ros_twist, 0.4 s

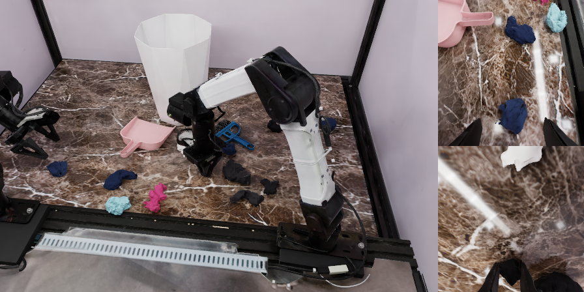R 194 -103 18, -1 -2 -100, 76 -65 1, 21. L 164 316 90, -1 -61 -79, -100 1 1, 64. Camera -486 -221 767, 72 9 -69, 12 -99 0

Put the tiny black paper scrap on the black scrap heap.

right_twist: {linear: {x: -0.063, y: -0.089, z: 0.109}, angular: {x: 0.04, y: -0.01, z: -0.18}}
right_gripper: {position: 0.014}
left_twist: {linear: {x: 0.000, y: 0.000, z: 0.000}, angular: {x: 0.00, y: 0.00, z: 0.00}}
left_gripper: {position: 0.064}
